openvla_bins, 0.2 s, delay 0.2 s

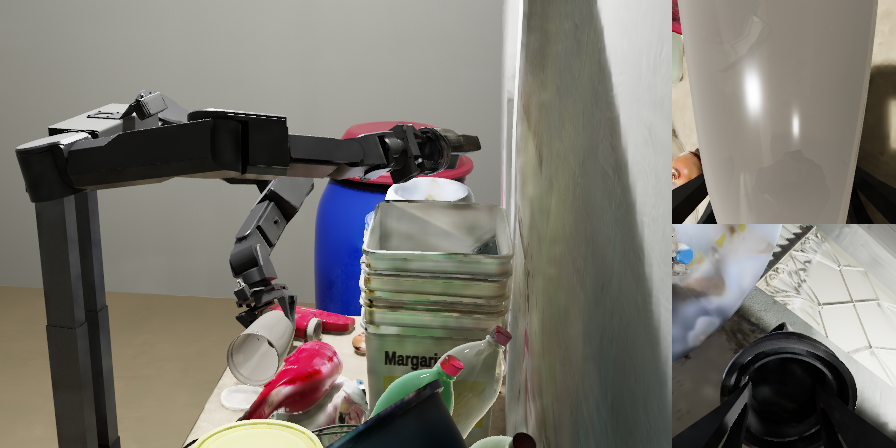R 181 -142 1834, 71 -9 69, -31 -93 21, 51. L -128 229 1950, 36 91 -22, -86 41 29, 79. Camera 882, 0 -95 -31

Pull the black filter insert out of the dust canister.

128 128 128 128 128 128 233 127 128 127 128 128 128 96
